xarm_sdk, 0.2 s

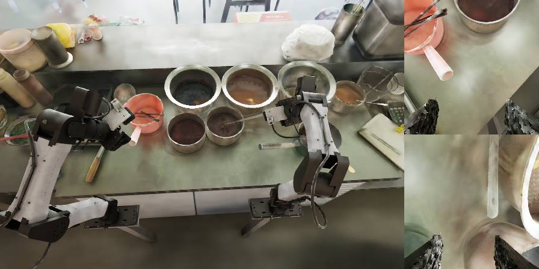R 330 -372 183, 44 8 -89, 87 22 45, 44. L 200 222 305, 37 -32 -87, -75 -65 -8, 56. Camera -193 -22 959, 50 -3 -87, -6 -100 0
right.set_servo_cartesian([329.9, -371.6, 182.7, 153.5, 1.8, 103.4])
right.set_gripper_position(401)
left.set_servo_cartesian([200.1, 222.4, 305.3, -174.8, -28.7, -51.6])
left.set_gripper_position(505)

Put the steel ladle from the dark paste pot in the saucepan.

right.set_servo_cartesian([339.6, -369.1, 184.4, 151.7, 1.3, 104.3])
right.set_gripper_position(410)
left.set_servo_cartesian([200.4, 222.1, 305.6, -174.7, -28.7, -51.6])
left.set_gripper_position(503)
